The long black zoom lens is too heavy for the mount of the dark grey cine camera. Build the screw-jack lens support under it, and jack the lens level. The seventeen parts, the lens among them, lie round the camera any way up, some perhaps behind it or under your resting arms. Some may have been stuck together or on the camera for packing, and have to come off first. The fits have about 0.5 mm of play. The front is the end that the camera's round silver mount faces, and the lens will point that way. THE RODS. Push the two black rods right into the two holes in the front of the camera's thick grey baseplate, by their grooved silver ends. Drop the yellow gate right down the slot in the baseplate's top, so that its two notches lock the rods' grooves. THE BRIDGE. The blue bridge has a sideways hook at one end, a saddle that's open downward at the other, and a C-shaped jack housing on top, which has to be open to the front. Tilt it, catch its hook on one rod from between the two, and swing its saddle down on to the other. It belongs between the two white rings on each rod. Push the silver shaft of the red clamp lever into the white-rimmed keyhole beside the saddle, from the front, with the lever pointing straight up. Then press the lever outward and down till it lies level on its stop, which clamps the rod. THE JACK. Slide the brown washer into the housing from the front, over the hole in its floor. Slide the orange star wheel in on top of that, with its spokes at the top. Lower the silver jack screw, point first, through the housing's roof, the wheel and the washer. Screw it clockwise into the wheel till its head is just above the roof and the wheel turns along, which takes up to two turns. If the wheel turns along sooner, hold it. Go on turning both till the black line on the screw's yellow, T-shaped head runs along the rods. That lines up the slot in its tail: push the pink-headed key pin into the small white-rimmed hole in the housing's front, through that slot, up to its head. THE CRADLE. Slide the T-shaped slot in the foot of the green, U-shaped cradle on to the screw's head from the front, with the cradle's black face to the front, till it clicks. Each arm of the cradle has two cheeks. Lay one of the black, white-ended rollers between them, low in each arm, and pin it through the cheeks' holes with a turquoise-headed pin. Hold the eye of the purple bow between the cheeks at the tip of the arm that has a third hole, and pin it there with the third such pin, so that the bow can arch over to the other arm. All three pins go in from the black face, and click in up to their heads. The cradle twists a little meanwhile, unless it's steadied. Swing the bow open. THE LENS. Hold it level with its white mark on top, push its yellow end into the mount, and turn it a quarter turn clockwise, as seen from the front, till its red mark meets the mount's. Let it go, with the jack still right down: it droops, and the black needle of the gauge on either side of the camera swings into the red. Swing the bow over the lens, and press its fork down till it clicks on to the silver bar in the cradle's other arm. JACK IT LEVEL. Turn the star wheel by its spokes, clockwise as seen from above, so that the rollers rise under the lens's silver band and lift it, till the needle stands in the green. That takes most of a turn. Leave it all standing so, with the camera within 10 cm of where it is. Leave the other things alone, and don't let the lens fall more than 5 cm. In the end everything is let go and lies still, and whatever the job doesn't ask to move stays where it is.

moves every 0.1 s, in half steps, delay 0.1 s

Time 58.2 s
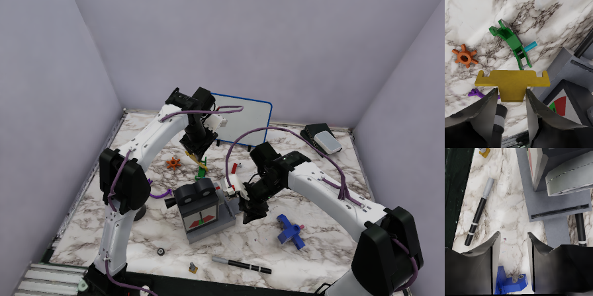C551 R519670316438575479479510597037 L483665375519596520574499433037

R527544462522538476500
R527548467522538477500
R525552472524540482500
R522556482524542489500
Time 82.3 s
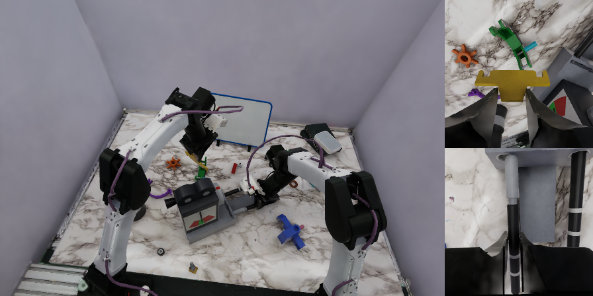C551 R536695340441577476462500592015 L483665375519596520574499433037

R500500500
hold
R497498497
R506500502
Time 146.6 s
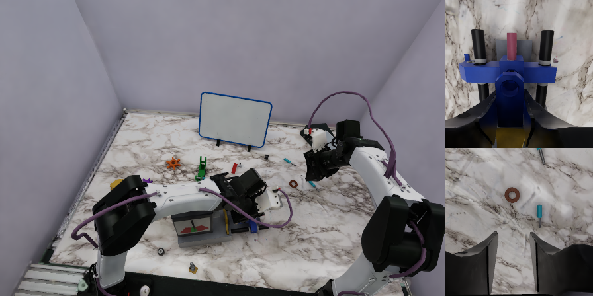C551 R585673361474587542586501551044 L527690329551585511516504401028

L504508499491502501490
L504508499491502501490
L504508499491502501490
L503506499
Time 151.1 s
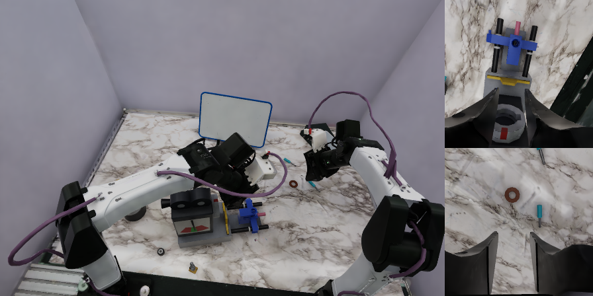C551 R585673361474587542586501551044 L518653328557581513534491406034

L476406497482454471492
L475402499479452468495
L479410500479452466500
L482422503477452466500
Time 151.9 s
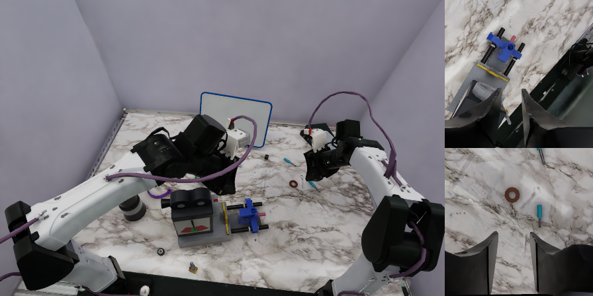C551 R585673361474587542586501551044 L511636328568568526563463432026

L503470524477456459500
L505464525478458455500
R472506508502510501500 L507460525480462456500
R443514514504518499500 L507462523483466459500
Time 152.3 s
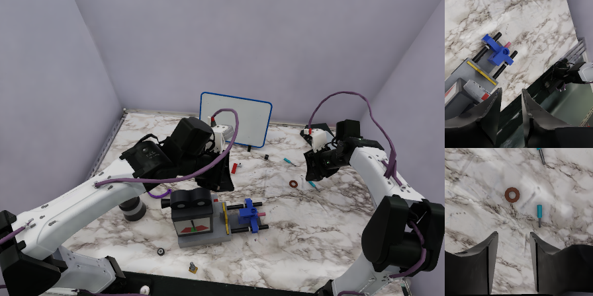C551 R584673361474587542586501550044 L509635330572561533568446451026

R426518521506526500500 L507462523487470462500
R412514527509530499500 L504464520486472464500
R417504537515536498500 L502466521486474464500
R429500540517540499500 L500466521487476467500
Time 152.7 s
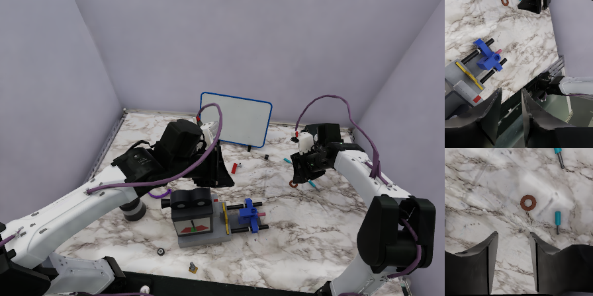C551 R571678362478588542590502543044 L509633331575554538566434465026

R427502540517542499500 L492468525491478470500
R424504541519542500500 L485470527496480474500
R427506540517540499500 L478472529498482479500
R425516539515542498500 L468476534506486487508
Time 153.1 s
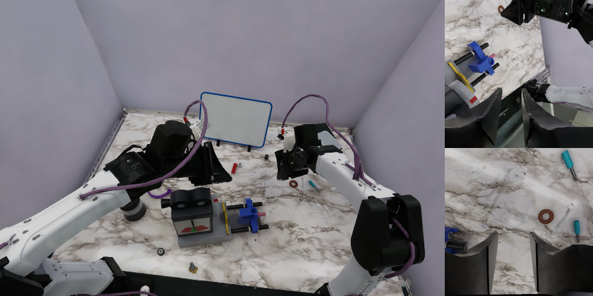C551 R558679365484585550596500529044 L506631334576549543562426475026

R427524540513544500500 L460480540511488493508
R429530540511544499500 L455488543515490498506
R425524546513542500500 L443496543520494508510
R421510553517544499500 L434498542526500517509
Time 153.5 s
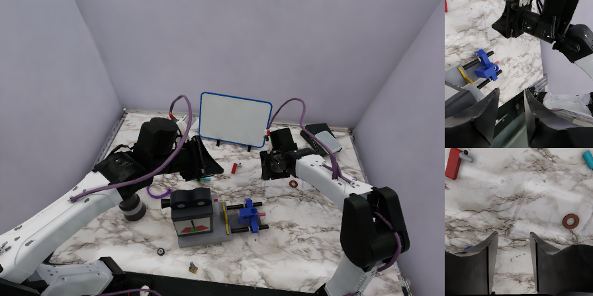C551 R546685366493586551599499515044 L499630340573547550563426478035

R424500556521542500500 L429500540529502522507
R420500555521544500500 L422504536529504528510
R422506549519544500500 L417506531528506532509
R425508546517542499500 L418506527527508534507
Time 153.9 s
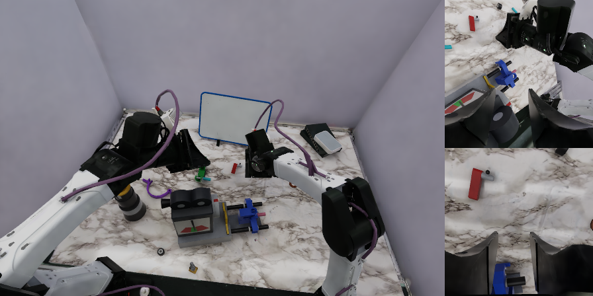C551 R532686372501582557600500499044 L487631346567548557571436471050

R425512539515542498500 L413504525527508536510
R427516532512544495500 L412498521527510536510
R432516529512542495500 L415492517527510534507
R460514519508534494500 L412486514527512534510
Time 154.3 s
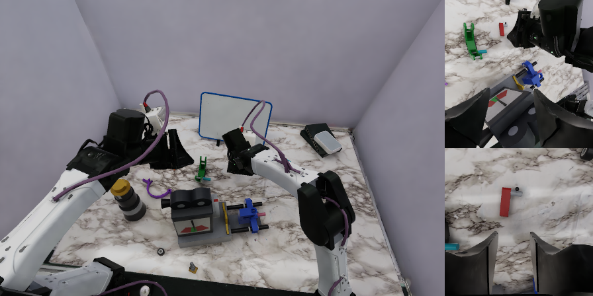C551 R518688377508579560599502484044 L473634350559553561580451465060

R491510508507524492500 L413484510527512536509
R515504505505518491500 L415484509525512535507
R515498507505512491500 L413484504525512535510
R513498511505510491500 L414484500522514536510
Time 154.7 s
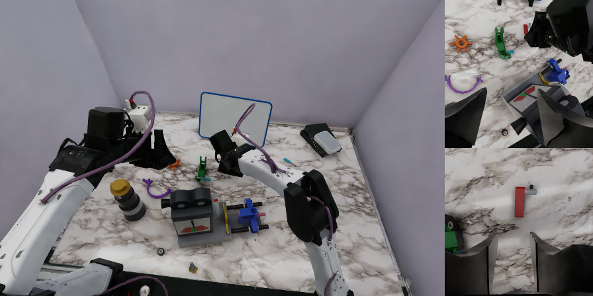C551 R515690376512579560597502477044 L460635352551556565586468460071

R512498510504508493500 L417484497521514534508
R509498511504506493500 L444482497517514526500
R506502506502504494500 L456482494516514524509
R504504501 L464482493512512521509
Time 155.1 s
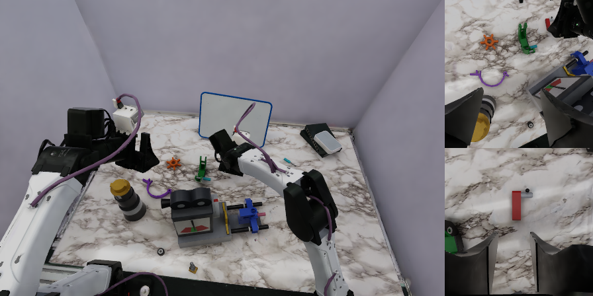C551 R516689378516577561597500474044 L449635352545559567588483456080

R502504501 L462480494513510519507
L464478495512508516500
L472480495510508514500
L478480497509508511500
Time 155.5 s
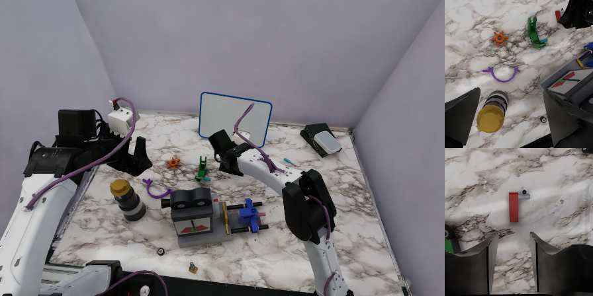C551 R517690378518577561596498473044 L443635351542560568588491453086

L480480498510508509500
L480480498510506509500
L480478498510506507500
L486478498508506507500
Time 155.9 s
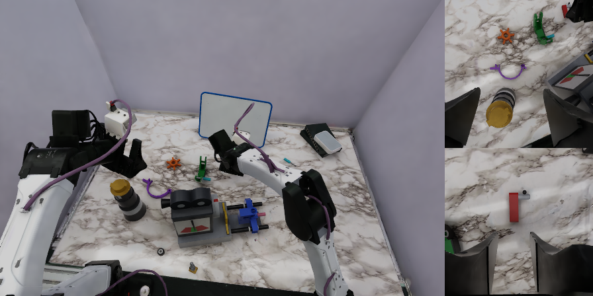C551 R516689378518577561596499473044 L440635351540561569588496452086

L492480500507504504500
L497482501506504502500
L499480502
L499480502
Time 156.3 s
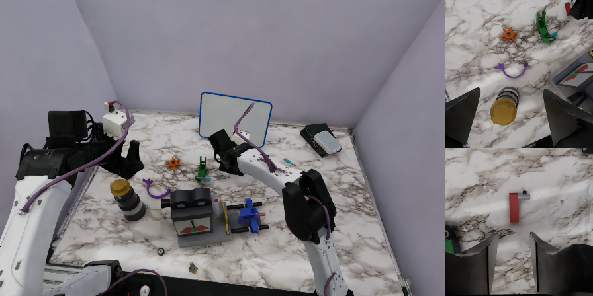C551 R516689378518577561596499473044 L439635350540561569587498451086

L499480502
L499482502
L499490502
hold
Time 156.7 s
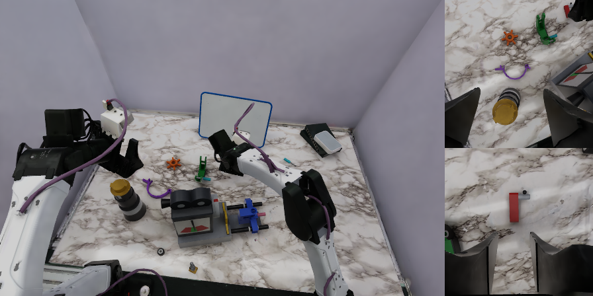C551 R516689378518577561596499473044 L439633351541559570587500450086

hold
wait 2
R500518508
R500534515501500503500
R499538516
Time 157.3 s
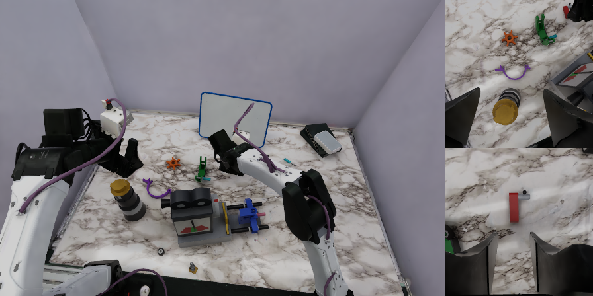C551 R516691378518578560596498473044 L439633351541559570587499450086

R497540518
R501536517
R503532518
R505530512
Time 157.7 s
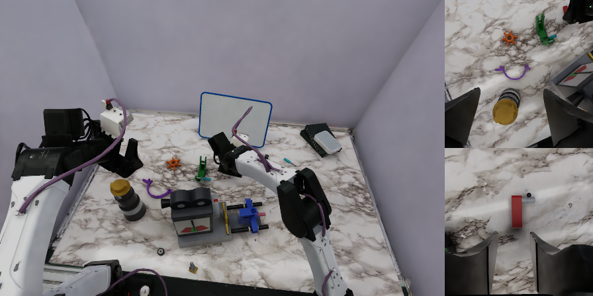C551 R516695380517577561596500473044 L439633351541559570587499450086

R505530510
R504528508
R504528508
R505532506
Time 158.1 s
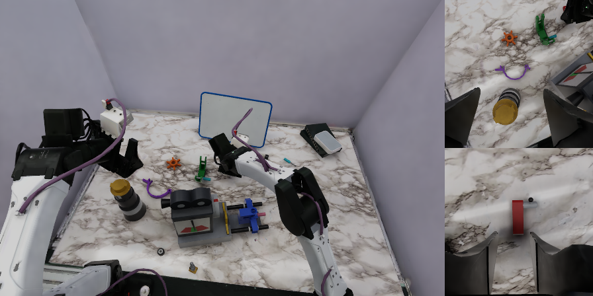C551 R516698382517577561596500473044 L439633351541559570587499450086

R505528504
R506522502
R506518500
R506514500
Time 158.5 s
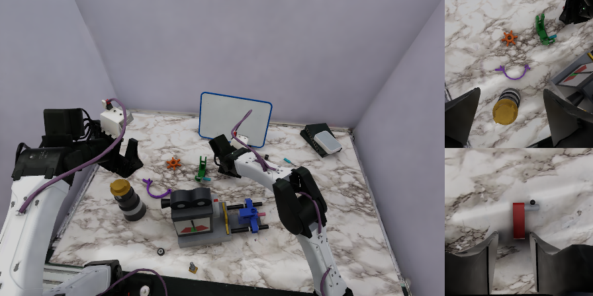C551 R516700383517577562596500473044 L439633351541559570587499450086

R507514498
R508514496
R506510495
R501504498
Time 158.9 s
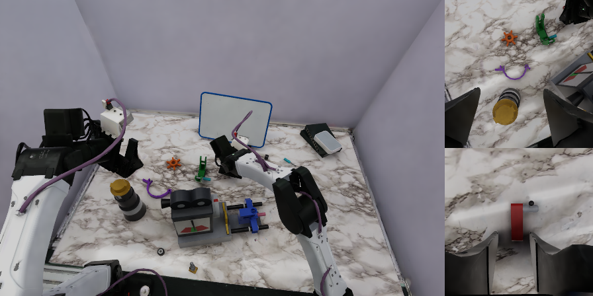C551 R516701383517577562596500474044 L439633351541559570587499450086

R501504498
R501504496
R501504496
R501504496
R501504496499502502462
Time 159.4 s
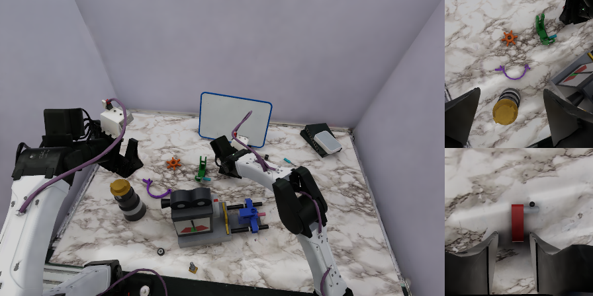C551 R516701383517577562597500474044 L439633351541559570587499450086

R501504496499502502462
R501502496499502502473
R500502494497500501492
R500504494497500501492
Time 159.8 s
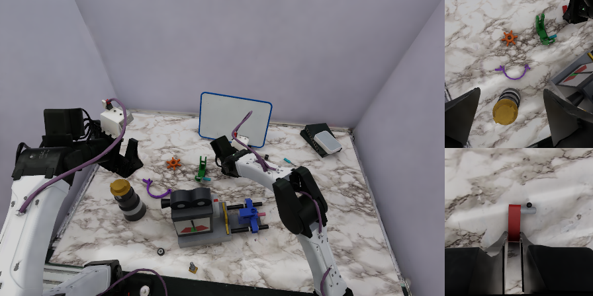C551 R517701383517576563597500474015 L439633351541559570587499450086

R500504494497500501492
R500502494
R498504493
R500504494
R500504494
R498502493
R498502493
R498502493
R500504494
R498486493 L531498495496498492490
R499468491 L560498489493498483490
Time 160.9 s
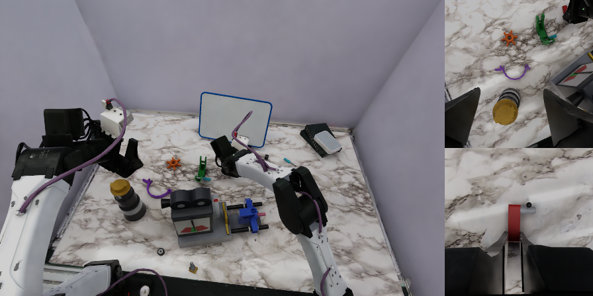C551 R517701383517576563597500474015 L439633351541559570587499450085

R499452489 L586496487489496474492
R499448489 L573496489491494476500
R501432484499496504490 L571496489489488474489
R499414483504494508490 L573500487488486471489
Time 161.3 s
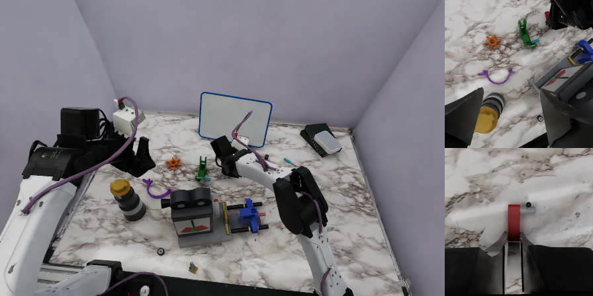C551 R517701382517577561597499474015 L451632349548558566585488449075

R500398481508492509490 L586502485485488468492
R499400489510494507490 L569502488487490473500
R498392487515488511490 L566500491487488473489
R499396477517484512490 L571502493486488471489
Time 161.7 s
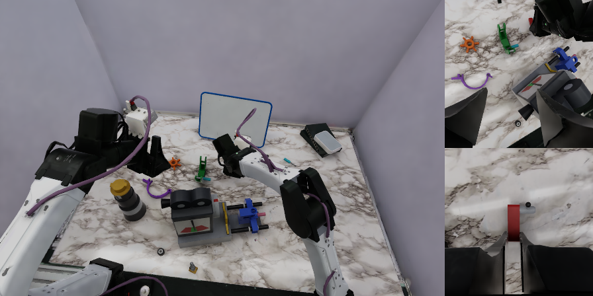C551 R517694379513578561597502477015 L462631347554556564584474452065

R501396465519480514490 L587504490483488467492
R496382467525476520490 L597504486480490464489
R487370473530474524490 L595504490478488464489
R486374472531472527490 L592504495477488466492
